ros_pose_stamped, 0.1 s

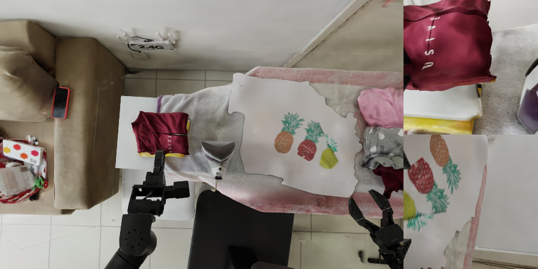R 314 -275 155, 78 46 -42, 50 -86 0, 74. L 342 464 143, 63 12 -77, -76 -14 -64, 10. Camera 401 325 1089, 4 0 -100, 16 -99 0
right_pose: {position: {x: 0.3142, y: -0.2749, z: 0.1546}, orientation: {x: -0.815, y: -0.221, z: -0.518, w: 0.140}}
right_gripper: {position: 0.0737}
left_pose: {position: {x: 0.3419, y: 0.4638, z: 0.1431}, orientation: {x: -0.723, y: 0.602, z: -0.216, w: 0.261}}
left_gripper: {position: 0.0096}

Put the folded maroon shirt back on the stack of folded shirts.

right_pose: {position: {x: 0.3142, y: -0.2746, z: 0.1546}, orientation: {x: -0.814, y: -0.221, z: -0.518, w: 0.140}}
right_gripper: {position: 0.0738}
left_pose: {position: {x: 0.3361, y: 0.4647, z: 0.1043}, orientation: {x: -0.726, y: 0.603, z: -0.210, w: 0.253}}
left_gripper: {position: 0.0000}
